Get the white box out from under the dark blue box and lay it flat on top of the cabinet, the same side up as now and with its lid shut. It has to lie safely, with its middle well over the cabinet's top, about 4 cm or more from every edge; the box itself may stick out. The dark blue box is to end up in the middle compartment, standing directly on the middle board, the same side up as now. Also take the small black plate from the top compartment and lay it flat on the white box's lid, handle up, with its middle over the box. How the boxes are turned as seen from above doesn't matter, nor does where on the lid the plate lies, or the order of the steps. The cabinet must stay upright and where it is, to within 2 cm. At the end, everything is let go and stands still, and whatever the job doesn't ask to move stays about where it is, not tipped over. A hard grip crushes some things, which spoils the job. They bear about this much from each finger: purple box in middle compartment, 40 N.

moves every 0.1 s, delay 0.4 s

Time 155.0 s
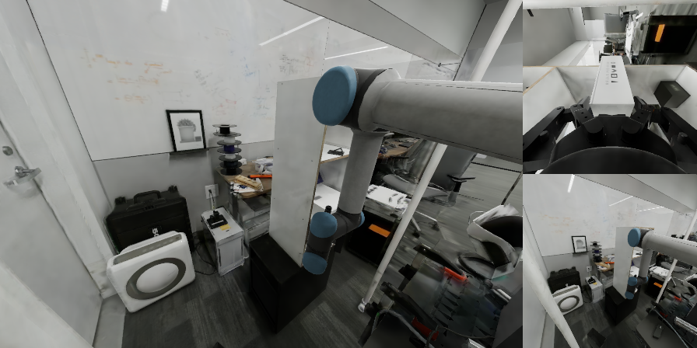C524 R581619410548500588500600500085

R502499502
R501499501
hold
hold
R500499501500500500460
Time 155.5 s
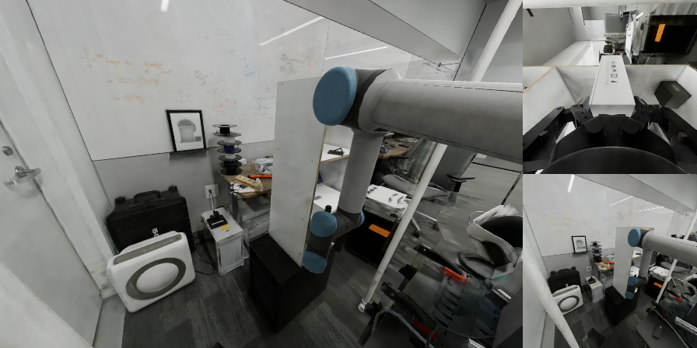C524 R581619411548500588500600500085

R500499500500500500460
R500499500500500500460
R500500500500500500460
R499500500500500500460
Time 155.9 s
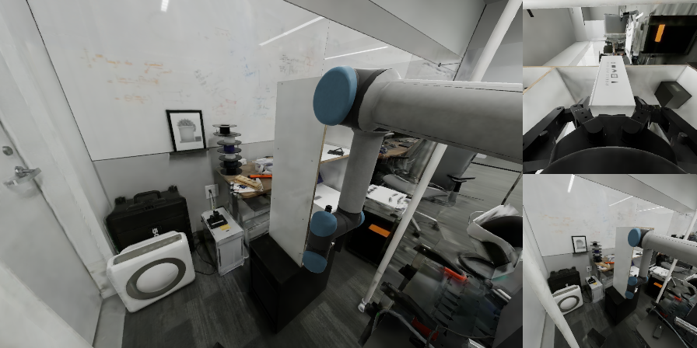C524 R581619411548500588500600500084

R499500500500500500460
R500500500500500500460
hold
hold
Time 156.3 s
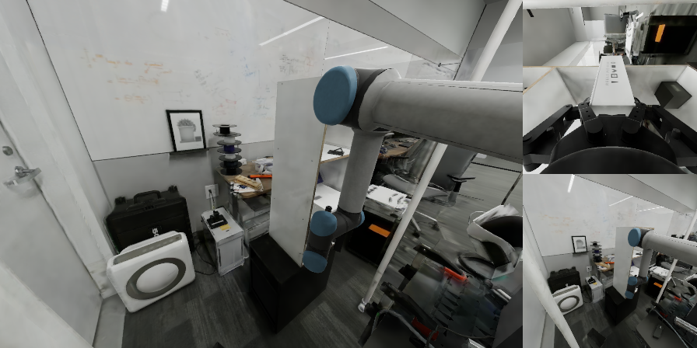C524 R581619411548500588500600500066

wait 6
R502499496
R505499493
R507499490
R507499490
R505499492
R504500494
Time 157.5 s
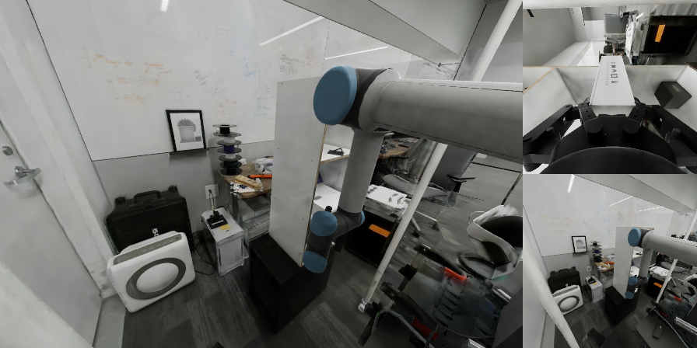C524 R582619410548500588500600500066

R503500496
R504500495
R504500495
R504500495
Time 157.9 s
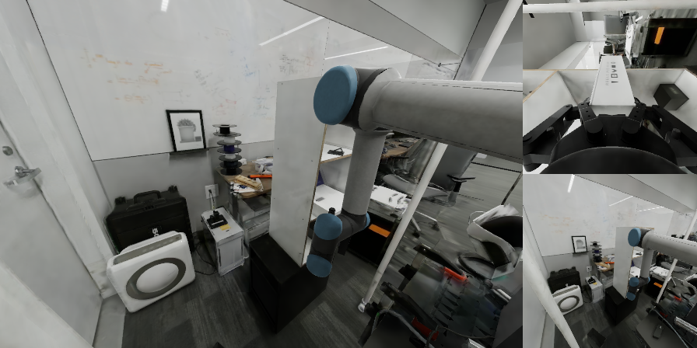C524 R584619407548500588500600500066

R504500495
R504500495
R504500495
R504501495
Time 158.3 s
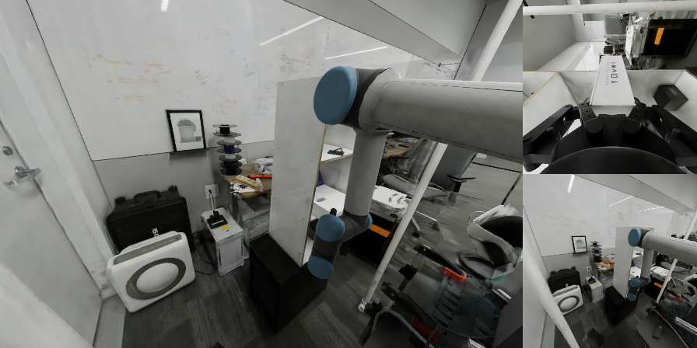C524 R584619406548500588500600500066

R504501494
R504501494
R504501494
R504501494
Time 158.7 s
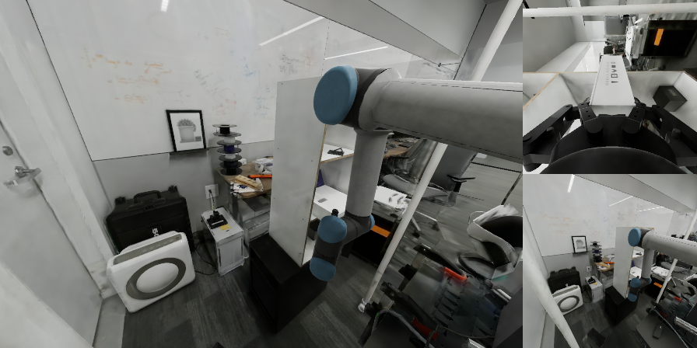C524 R585618404548500588500600500066

R504501493
R505501492
R506500490
R506499488499500500490
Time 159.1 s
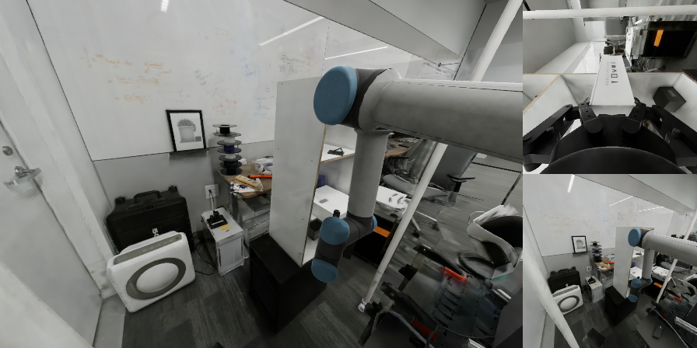C524 R586618402548500588500600500066

R507479486493501504490
R506458485487502507490
R506441484483502510490
R506440483483502510490
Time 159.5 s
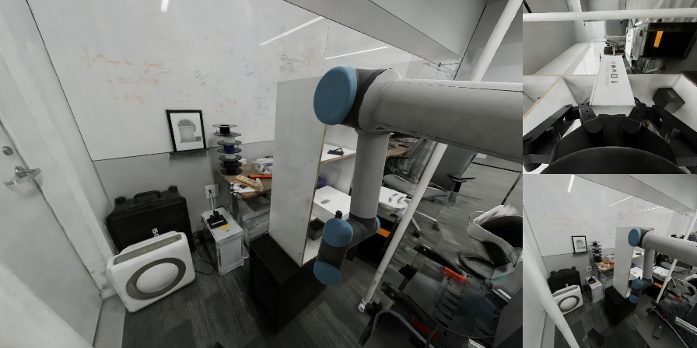C524 R588618400548500588500600500066

R511443477487501508490
R516447471491501506490
R522453464495500503490
R524456461496500502490
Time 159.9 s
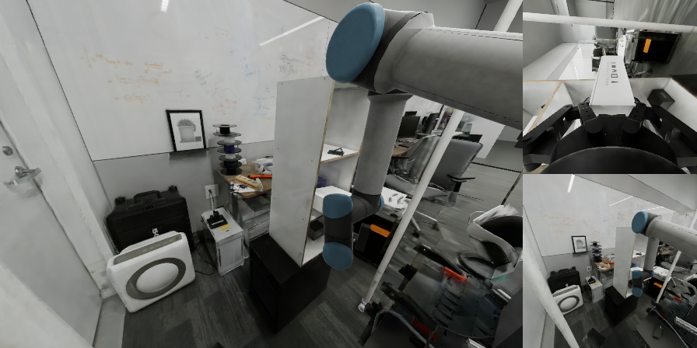C524 R590603394549518585492598484066

R526457459
R525457460498499501490
R521453467
R517449474500499500490
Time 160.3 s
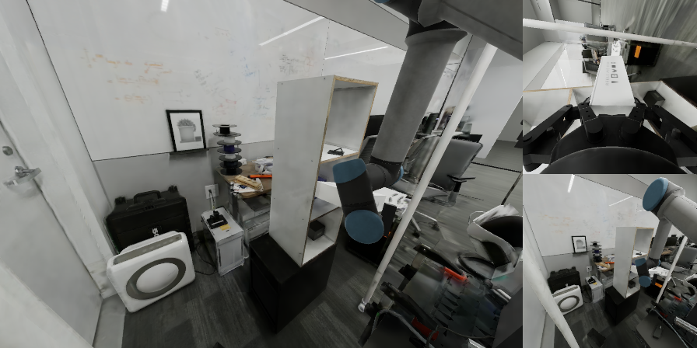C524 R596584384548531582485595473066

R510442485503500499490
R506439491505500498490
R502436497505500497490
R501436498505500497490
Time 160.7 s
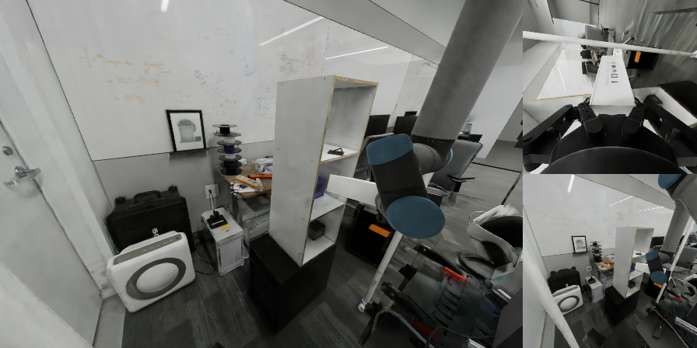C524 R604568370547533582484594471066

R500435498505500497490
R500435498506500497490
R500434498505499496490
R500434499505499497490
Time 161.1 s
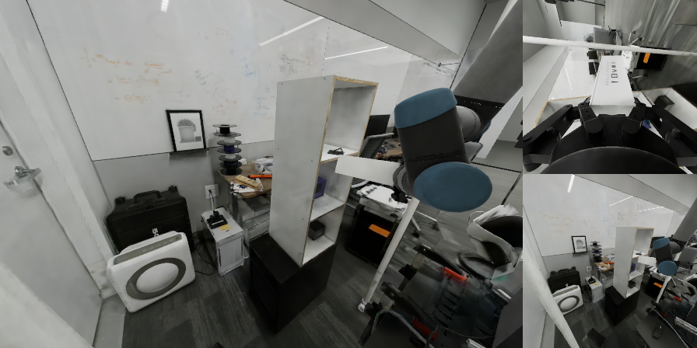C524 R606545367547527584486596476066

R499435499505499497490
R499435499506500497490
R499435499506500497490
R499434500506500497490
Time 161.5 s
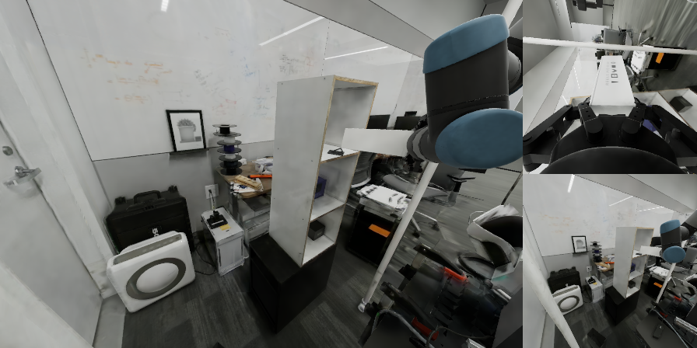C524 R607522367548520585490598483066

R499434500505499497490
R499434500505499497490
R498435500505499497490
R498437501506500497490
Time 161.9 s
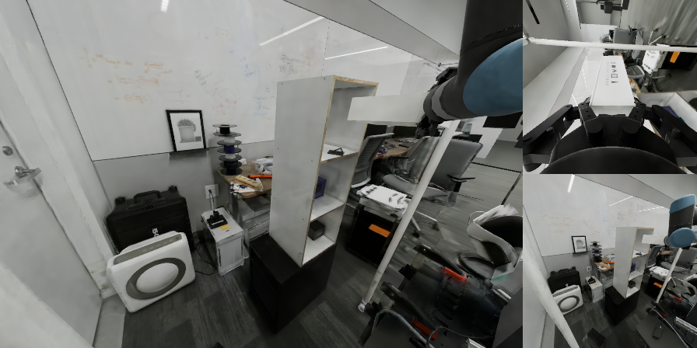C524 R607498366548512587494599490066

R491452513505500497490
R484466525503500498490
R483485527
R487494519
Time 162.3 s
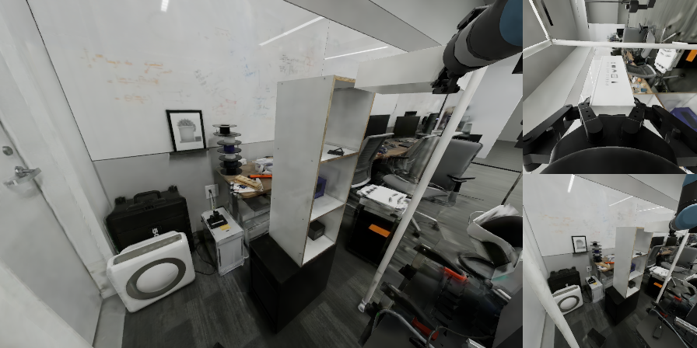C524 R606474366548504588498600496066

R490501514
R490501514
R490501515
R490501514
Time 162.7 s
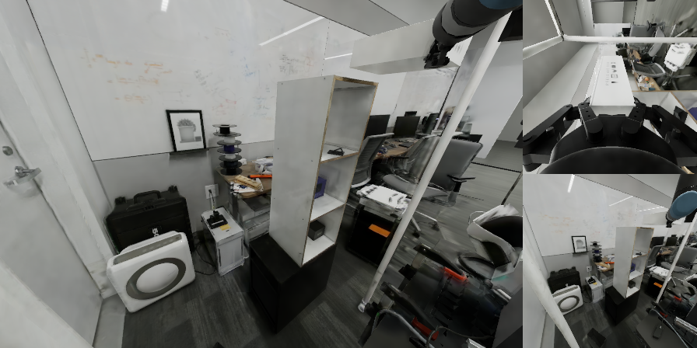C524 R602463373548500588500600500066

R490501515
R491501514
R491501514
R491501514
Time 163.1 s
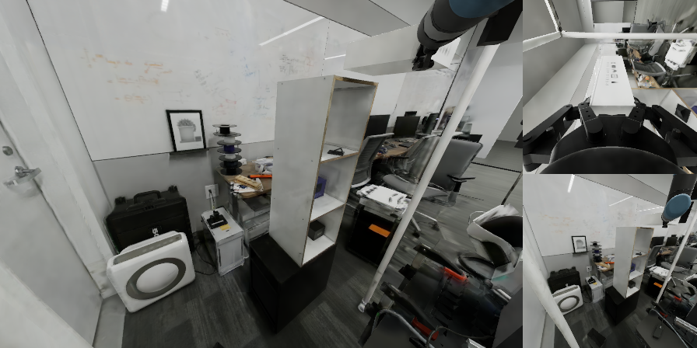C524 R599463378548500588500600500066

R490501515
R490501515
R490501515
R490501515
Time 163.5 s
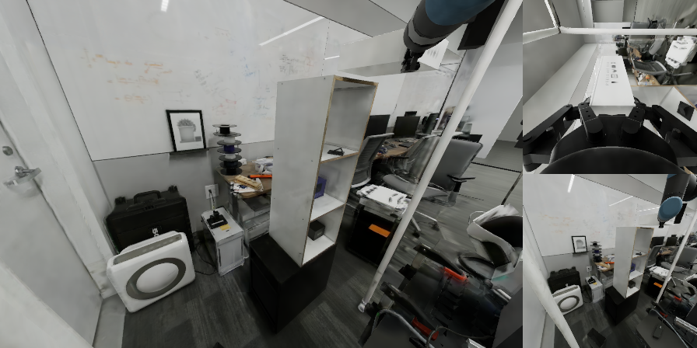C524 R596464383548500588500600500066

R490502515
R490502514
R491502514
R490501514
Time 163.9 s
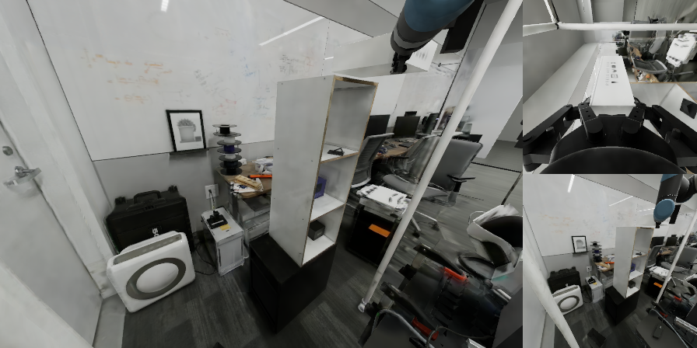C524 R593464388548500588500600500066

R490501515
R490501515
R490501515
R490502515
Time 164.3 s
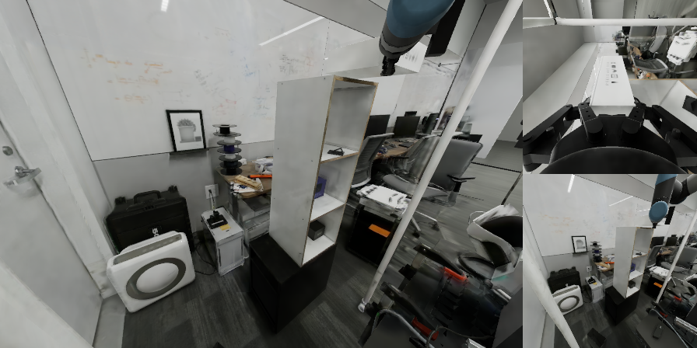C524 R590465393548500588500600500066

R491502515
R491502513
R494501509
R494502508
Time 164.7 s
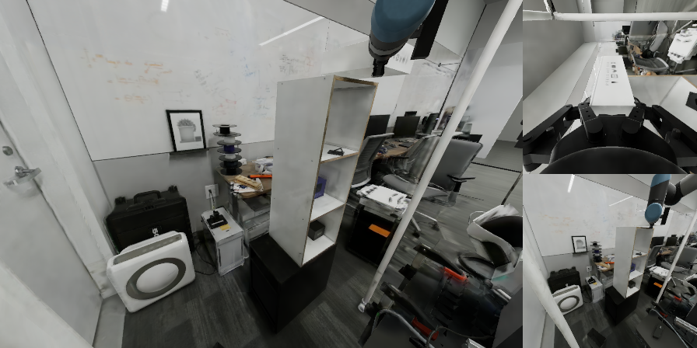C524 R587465398548500588500600500066

R495503508
R494504510
R494504509
R494504508
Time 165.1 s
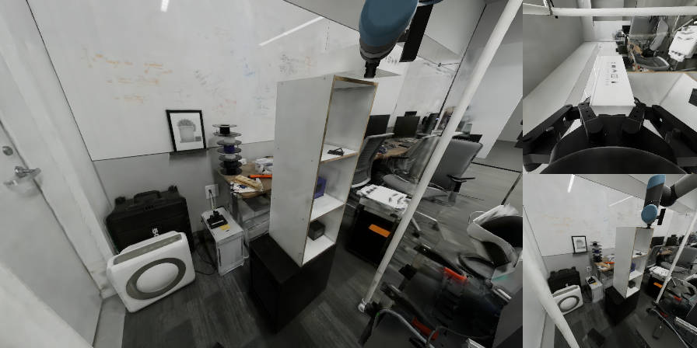C524 R584465402548500588500600500066

R495504507
R496503506
R496503506
R496502506
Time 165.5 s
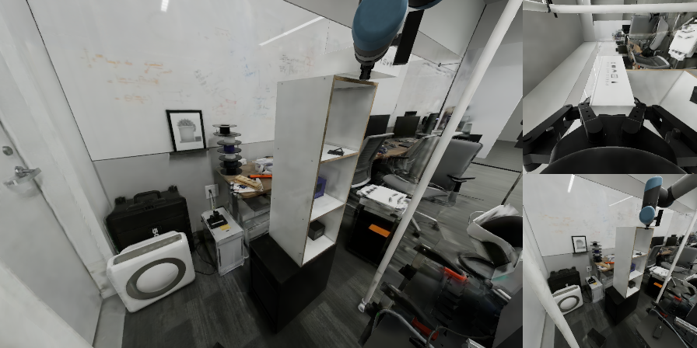C524 R582466405548500588500600500066

R496503505
R497502505
R497502504
R497502504
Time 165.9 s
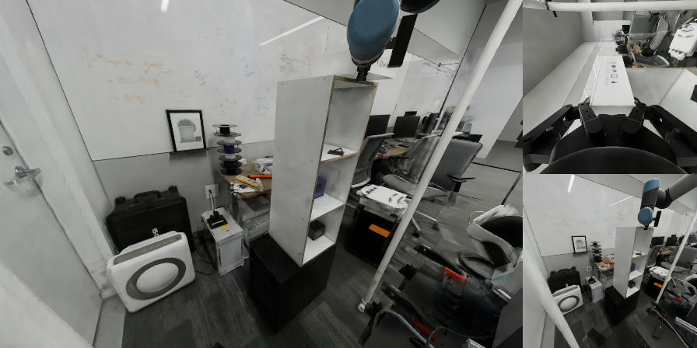C524 R581467407548500588500600500066

R497502504
R497502503
R497502503
R498502503
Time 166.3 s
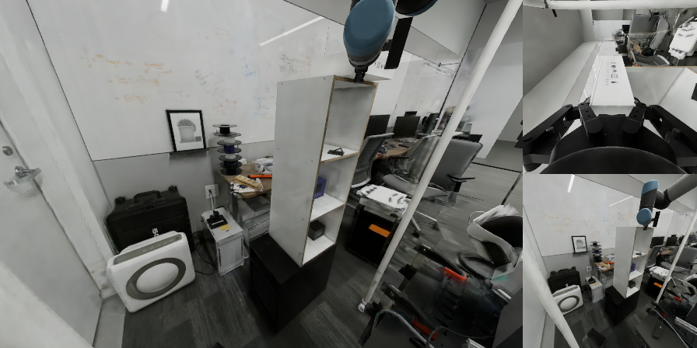C524 R580468408548500588500600500066

R497502503
R497501503
R497502503
R498502503
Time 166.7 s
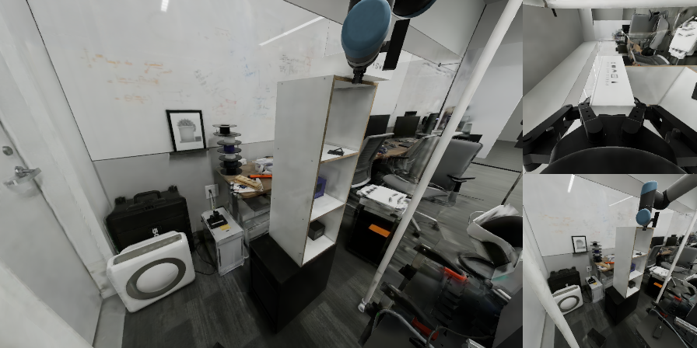C524 R580468409548500588500600500066

R498502503
R498501504
R498501504
R498501503
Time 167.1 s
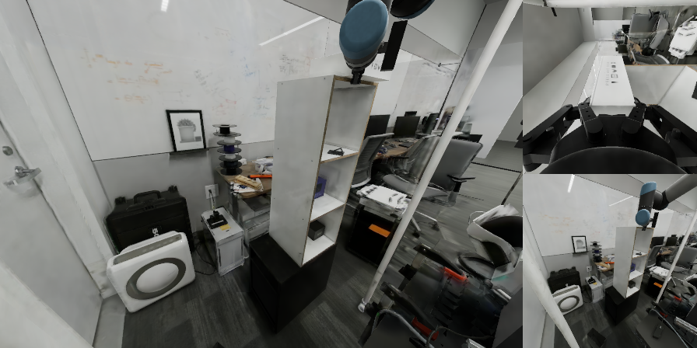C524 R579469410548500588500600500066

R499501501
hold
hold
hold
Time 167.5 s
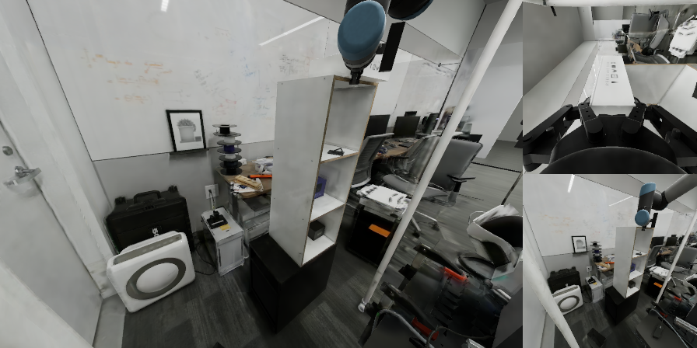C524 R579469411548500588500600500066

R499501501500500500519
R499501501500500500519
R500500500500500500519
R500500500500500500513
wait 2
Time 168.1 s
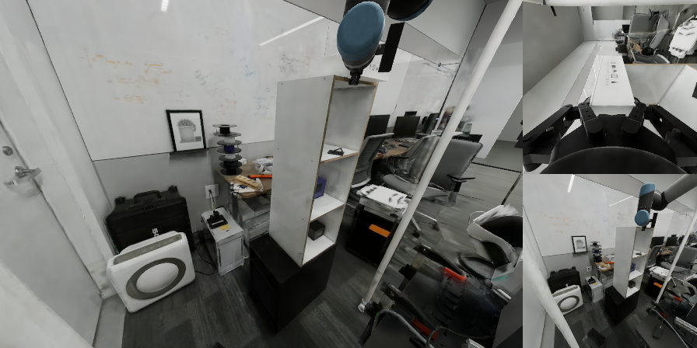C524 R579469411548500588500600500069

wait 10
R489500479
R471500440
R466500424
R479499449
R495499484
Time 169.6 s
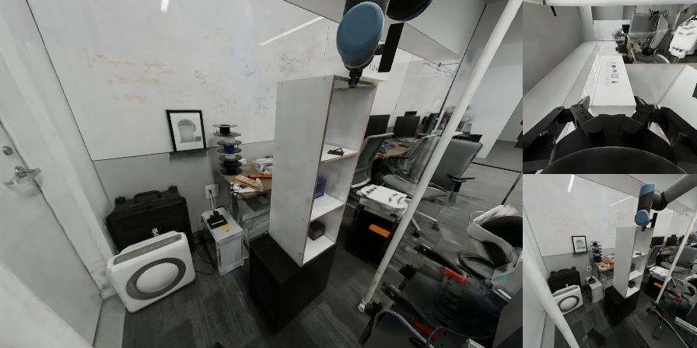C524 R578469410548500588500600500085

hold
hold
hold
R502501501499500498500
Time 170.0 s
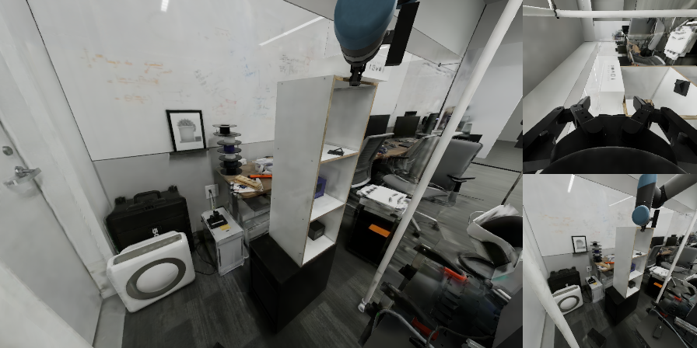C524 R569469391548500588500600499085

R506508502496498493500
R512518504490496485500
R518527504485493478500
R522535503481491473500
R525541500480490470500
R525545496479489469500
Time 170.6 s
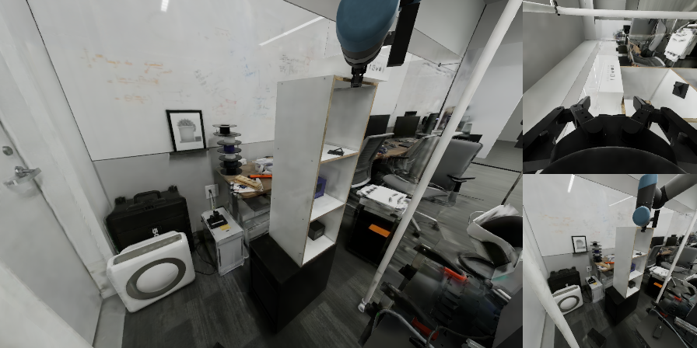C524 R570471391547501588506600496085

R524546492480488469500
R521544489481488472500
R518539488483489476500
R514531489487492482500
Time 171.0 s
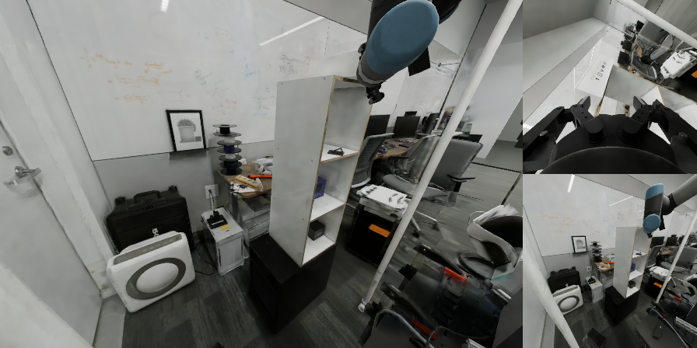C524 R578484392538507592540589477085

R509520492492495488500
R505509496497498495500
R502501499
hold
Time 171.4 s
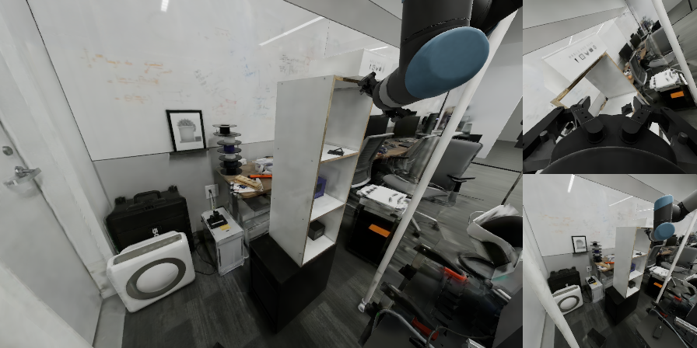C524 R585500388528518594570563467085

hold
hold
R500501502499499499500
R500504506498498497500
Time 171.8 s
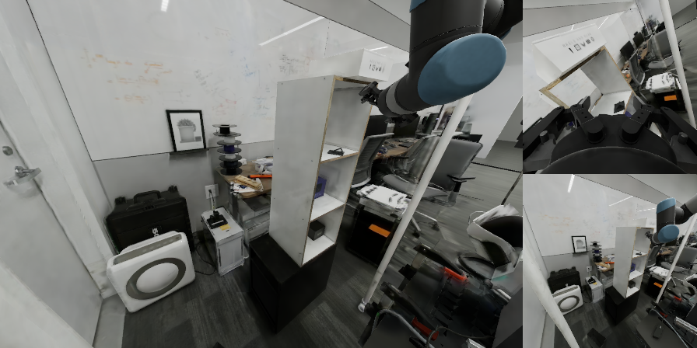C524 R586503386526521594576556467085

R499509511496496495500
R499514517494493493500
R498519522492491491500
R499524526491488489500
R500528528490487487500
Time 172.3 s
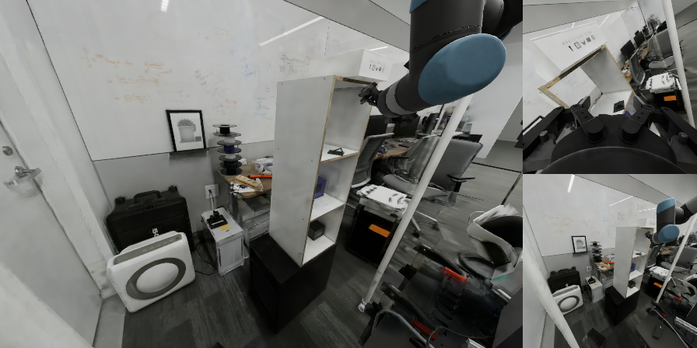C524 R586504387525522594577554467085

R502531529489484487500
R502532529489483486500
R504533528489481487500
R505533526491480487500
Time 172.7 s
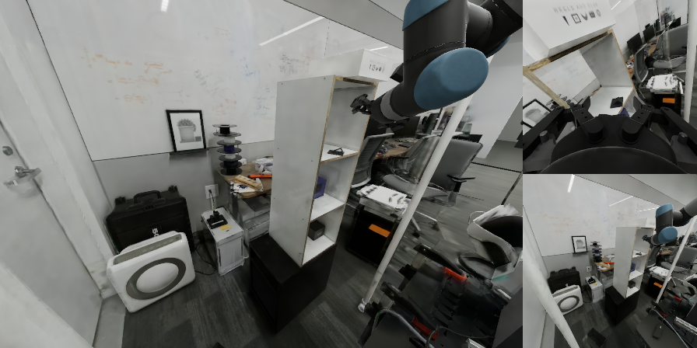C524 R586511395516529594587542472085

R507532523492479489500
R508529520494479490500
R510526517496479491500
R511523514498479493500
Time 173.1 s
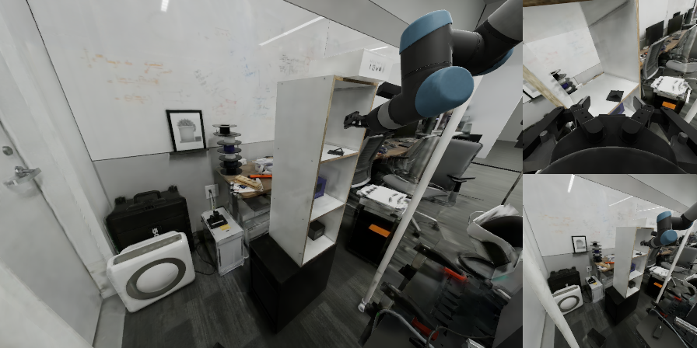C524 R587523405501540592597523489085

R511519511500479494500
R512514509502481496500
R512510506503482496500
R513506504504484498500
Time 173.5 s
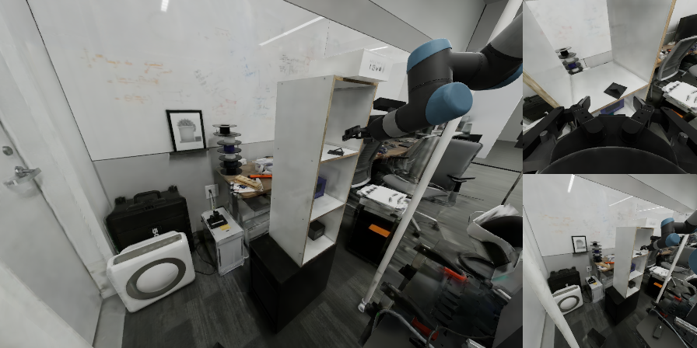C524 R590533412483547586598511514085

R512503503505486498500
R511502501506489499500
R509501500505491499500
R508500500504494500500
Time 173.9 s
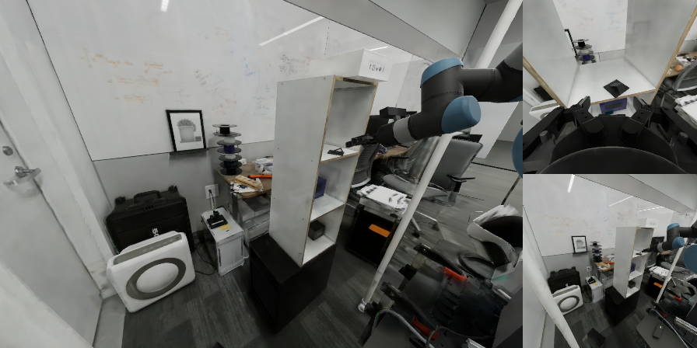C524 R594538414465547581593505537085

R505500501502496500500
R503500501
hold
hold
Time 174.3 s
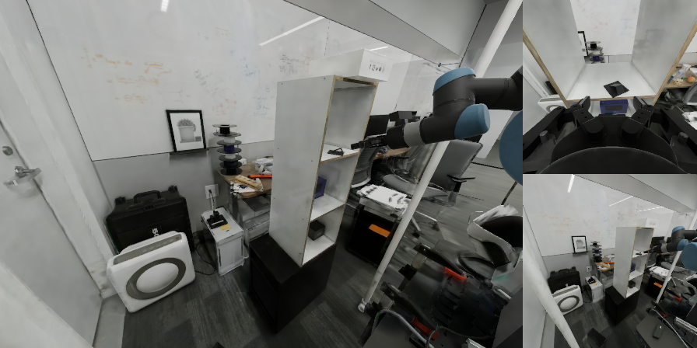C524 R597538415454542578586501550085

hold
hold
R500503506500496500492
R499505511501492500492
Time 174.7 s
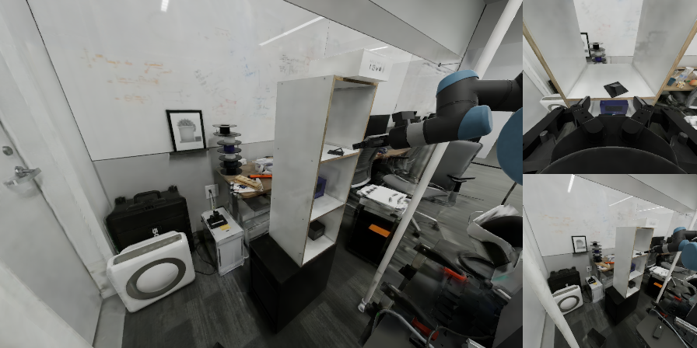C524 R598538415452541578585500552085

R498506515501489501493
R499504511501492501500
R499504511500492501491
R499504512500491500491
R499505515500488500492
R499504511501491500500
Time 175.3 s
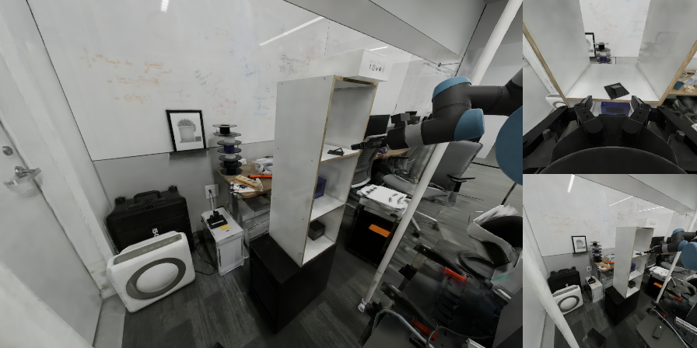C524 R598539418445540573580500560077

R499505511501492501492
R499505512500491501492
R499506515500489501493
R499504511500492500500
